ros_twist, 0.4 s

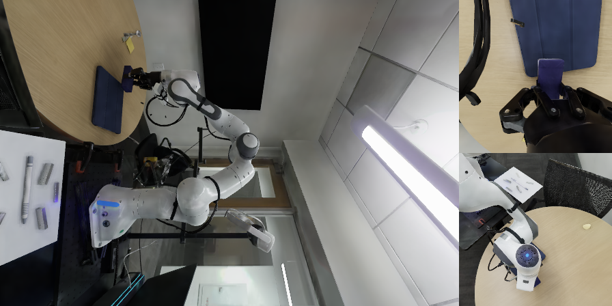R 564 -160 30, -3 0 -100, 23 97 -1, 44. Camera 147 731 499, 7 -100 3, 1 3 100

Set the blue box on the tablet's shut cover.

twist: {linear: {x: -0.109, y: 0.040, z: 0.001}, angular: {x: -0.01, y: 0.00, z: 0.00}}
gripper: {position: 0.004}
